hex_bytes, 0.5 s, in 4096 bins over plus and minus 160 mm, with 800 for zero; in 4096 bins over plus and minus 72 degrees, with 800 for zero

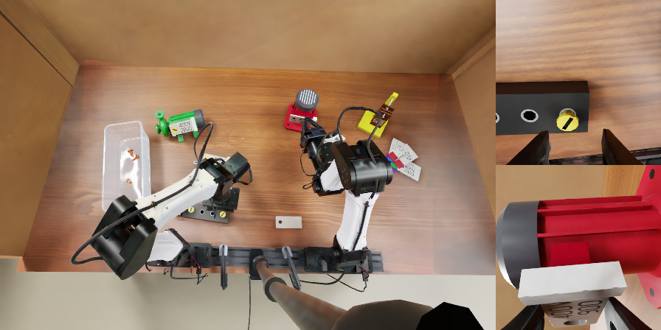R 197 833 479, -22 9 97, -2 99 -10, 40. L -85 854 188, 1 100 -9, 99 -2 -13, 32. Camera 930, -1 93 36, 100 1 0

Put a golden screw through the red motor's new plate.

800800800800800800B0C8057FF8217F67FD7FFA9D
